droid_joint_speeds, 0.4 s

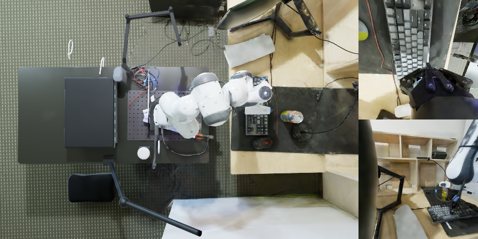R joints 37 11 -20 -150 12 160 -85, 414 111 63, -1 1 -100, -100 0 1, 0. Camera 4 -25 1945, 0 0 -100, 100 1 0

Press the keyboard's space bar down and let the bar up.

[-0.05, 0.09, 0.07, 0.00, 0.10, 0.11, -0.08, 1.00]
